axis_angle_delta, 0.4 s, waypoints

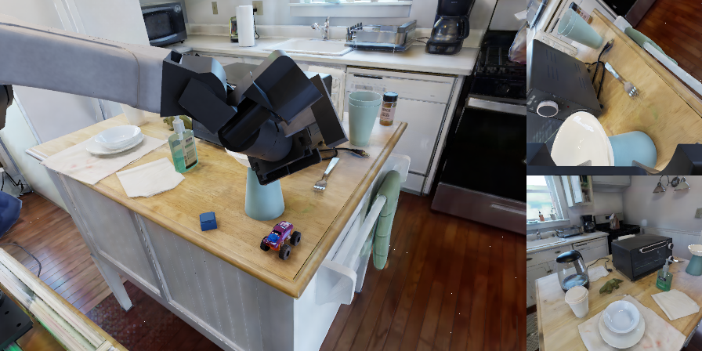R 399 -322 158, 83 3 -56, -43 -60 -67, 46. Camera 7 -555 423, 70 46 -54, 52 -85 -5

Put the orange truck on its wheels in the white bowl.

position: -4.7 -0.7 2.9; rotation: -0.88 -0.05 0.46 3.6; gripper: 4.6
